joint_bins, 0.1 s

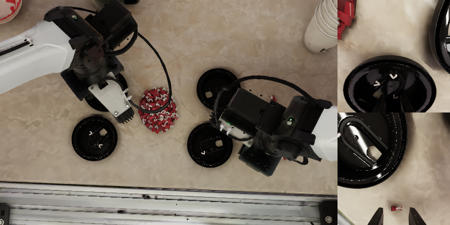R joints 59 90 49 -46 0 1, 134 -178 28, 3 4 -100, 85 -53 0, 32. L joints -44 117 82 -54 0 98, 270 133 19, 1 -1 -100, -60 80 -1, 20. Camera 1 6 860, 24 -2 -97, -1 -100 1

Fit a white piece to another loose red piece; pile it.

128 128 128 128 128 128 87 128 128 128 128 128 128 54
